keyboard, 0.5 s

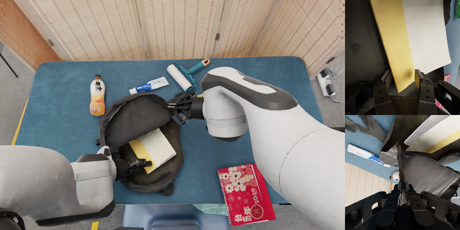R -12 661 317, -76 57 31, -40 -3 -92, 4. L -132 828 130, 68 70 22, 65 -71 26, 42. Camera 863, -2 92 40, 100 2 0

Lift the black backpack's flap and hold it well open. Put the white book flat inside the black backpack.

R> x4 L> a33 r37 s13 z10
